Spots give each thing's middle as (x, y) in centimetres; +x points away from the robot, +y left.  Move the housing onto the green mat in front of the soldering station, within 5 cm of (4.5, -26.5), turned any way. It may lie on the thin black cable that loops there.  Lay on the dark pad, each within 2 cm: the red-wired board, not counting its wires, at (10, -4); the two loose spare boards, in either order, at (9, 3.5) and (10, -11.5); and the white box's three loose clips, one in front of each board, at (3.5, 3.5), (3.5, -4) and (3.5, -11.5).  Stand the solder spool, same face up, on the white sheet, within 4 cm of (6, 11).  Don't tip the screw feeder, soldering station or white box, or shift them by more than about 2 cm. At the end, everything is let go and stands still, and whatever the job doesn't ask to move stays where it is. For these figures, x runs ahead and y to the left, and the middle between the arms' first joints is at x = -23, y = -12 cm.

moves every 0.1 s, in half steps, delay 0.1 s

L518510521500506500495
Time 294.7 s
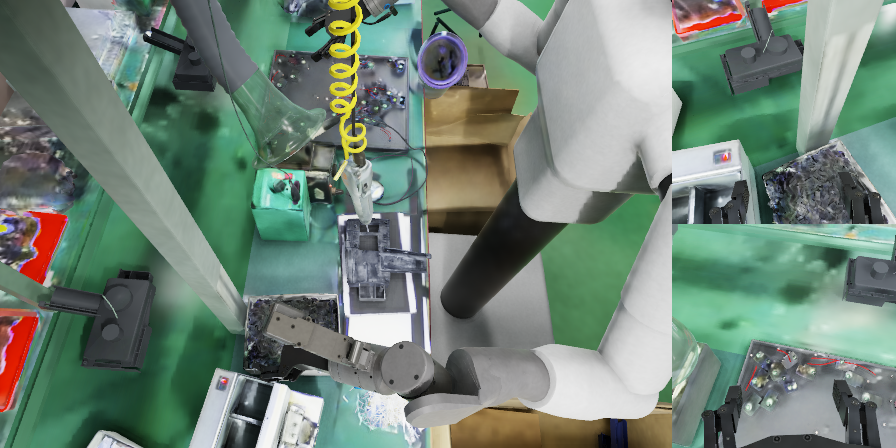C564 R486668447420557482479501598072e610660437 L475671287423557528532497595073e602659272

L535520542500512500500
L546530557500514502500
L546530557502514504500
L546530557504516506500
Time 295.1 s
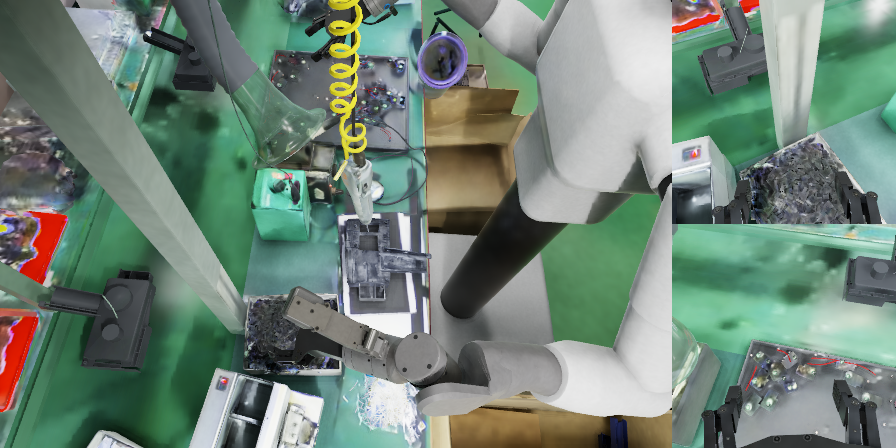C564 R486668447420557482479501598072e610660437 L481674294424555534539498592068e608659273

L546528555505516508500
L546530555505516508500
L546530557505516510500
L546530555505512508500
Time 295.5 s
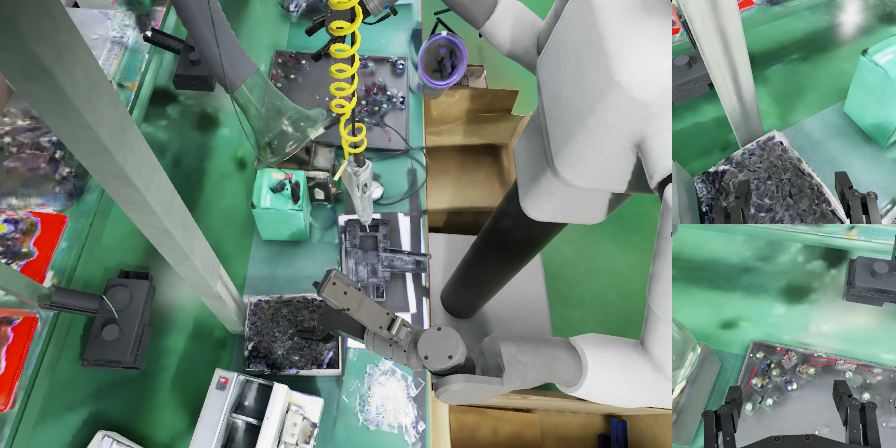C564 R486668447420557482479501598072e610660437 L490679305425549544550499587068e619657276

L548532557506510506500
L546528557504508506500
L544530555502506504500
L543528559
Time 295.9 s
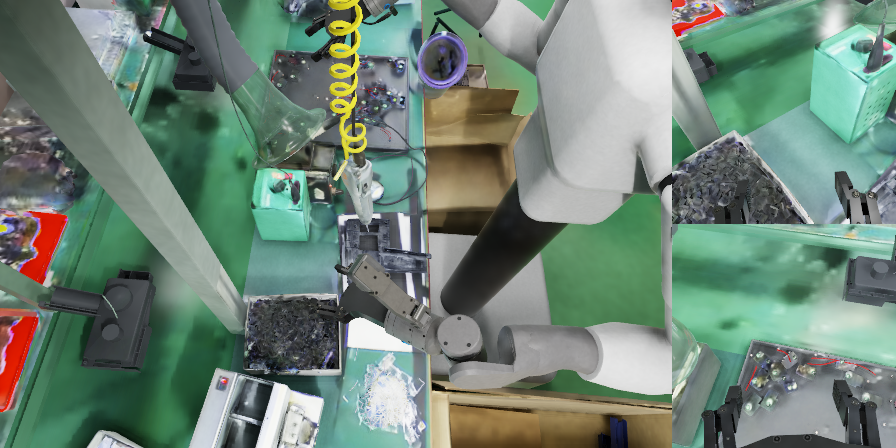C564 R486668447420557482479501598072e610660437 L498685316425544550555499583068e628655280

L543526559
L543524561
L541526561
L539526563
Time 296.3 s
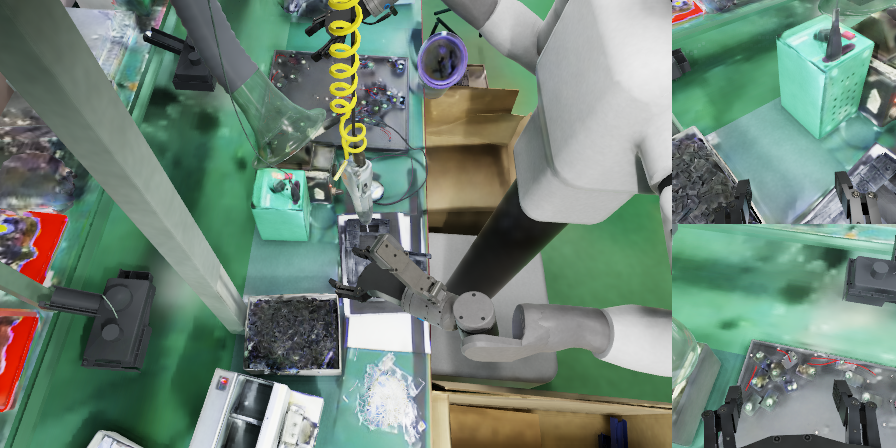C564 R486668447420557482479501598072e610660437 L507691328425543550556500583068e636652285

L539524563502502500500
L537524563502506500500
L535526564502508500500
L531524566502510500500
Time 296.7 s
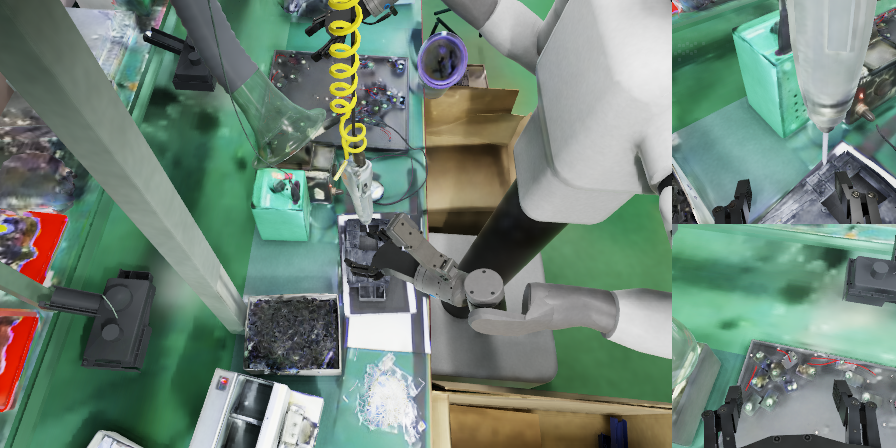C564 R486668447420557482479501598072e610660437 L513694339426542552558500581068e639651288

L529524568500512498500
L525524568495516492500e479512490
L519520569493518490500e467518486
L513516569487522489500
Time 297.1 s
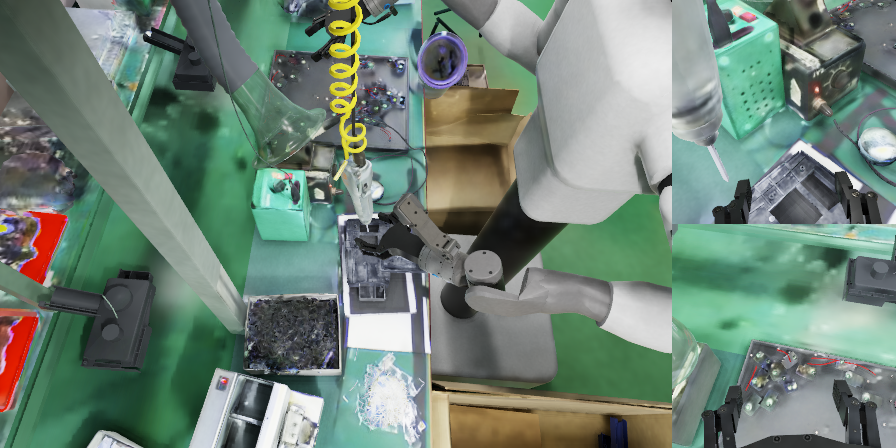C564 R486668447420557482479501598072e610660437 L519700352433546558565499576068e637652288

L511514573485524485500
L507508572483526485500
L505508570479526484500
L501510566477526484500
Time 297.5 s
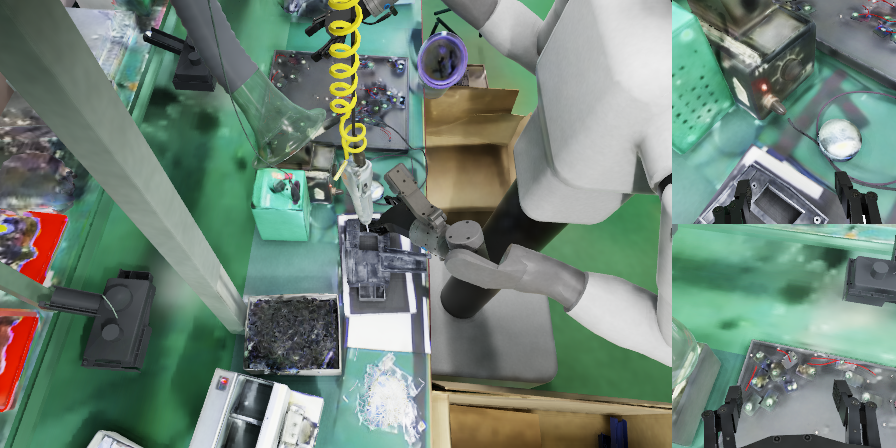C564 R486668447420557482479501598072e610660437 L522705367452564561578499562068e623659288

L499506566477526486500
L496508560477524488500
L496508552481520491500
L495506538486516495500
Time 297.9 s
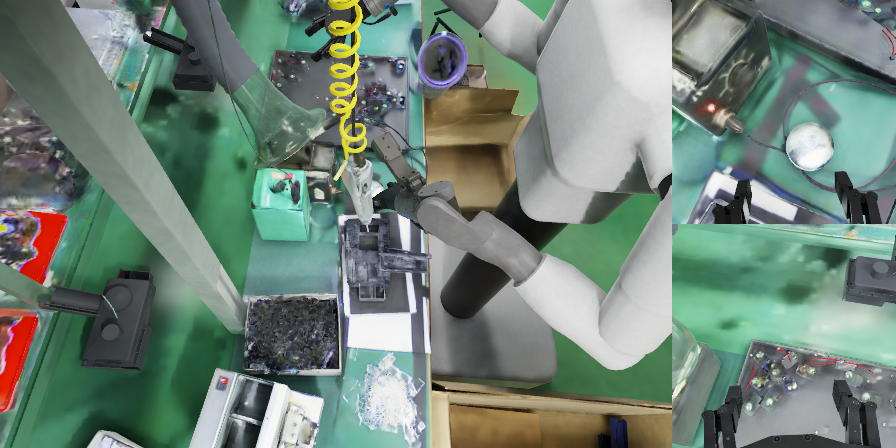C564 R486668447420557482479501598072e610660437 L523707378469577556587499549068e605664291

L498512528488512495500
L497514520490508497500
L499514518492506497500
L499512514494506496500
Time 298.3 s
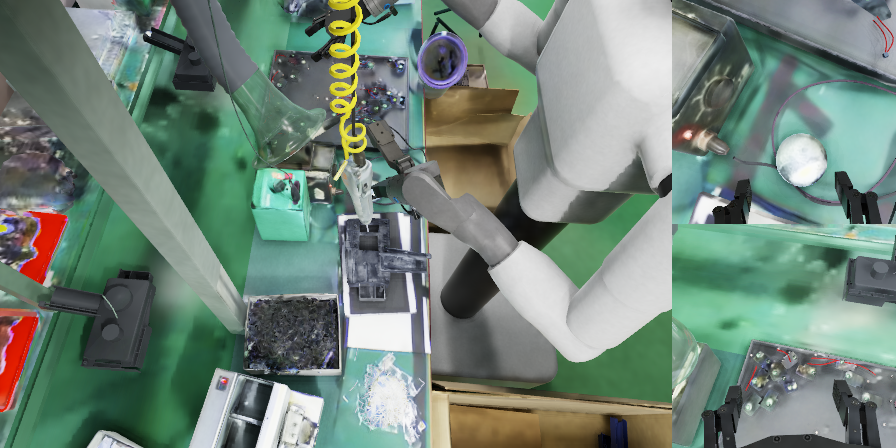C564 R486668447420557482479501598072e610660437 L523710382475582552590500544068e595665293

L499510512496506498500
L499510510496504498500e489502517
L501510512494504498500e491502519
L501508512496504498500
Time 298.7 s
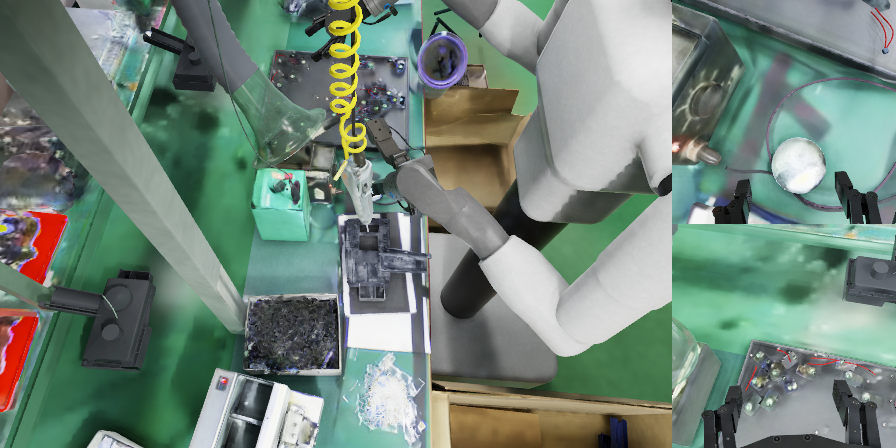C564 R486668447420557482479501598072e610660437 L523712384478584549591500541068e592665295

L499506508
L498502504
hold
hold
